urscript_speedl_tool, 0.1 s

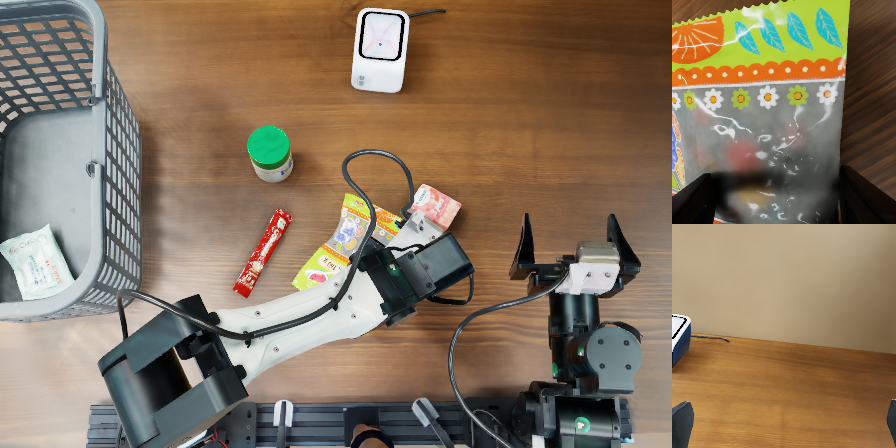R 297 704 219, 7 -1 100, 98 -17 -7, 101. L 61 830 196, 1 91 42, 81 24 -54, 58. Camera 904, -1 95 30, 100 1 0

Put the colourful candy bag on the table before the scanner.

speedl(in_tool([0.000, 0.000, 0.000, 0.00, 0.00, 0.00]), a=5) # right
rq_move(0) # right
speedl(in_tool([-0.004, 0.001, 0.005, -0.01, 0.01, 0.05]), a=5) # left
rq_move(122) # left
